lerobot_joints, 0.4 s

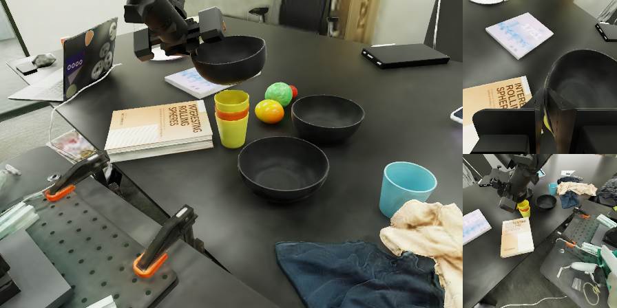R joints 18 113 78 -8 0 -19, 504 167 212, 69 23 -68, 51 -82 24, 2. Camera 52 -338 421, 60 54 -59, 64 -76 -4
{"j1.pos": 18.4, "j2.pos": 112.8, "j3.pos": 77.6, "j4.pos": -8.1, "j5.pos": 0.2, "j6.pos": -19.5, "grip.pos": 2}

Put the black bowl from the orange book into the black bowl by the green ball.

{"j1.pos": 9.1, "j2.pos": 126.0, "j3.pos": 95.2, "j4.pos": -11.5, "j5.pos": 1.4, "j6.pos": -18.5, "grip.pos": 0}
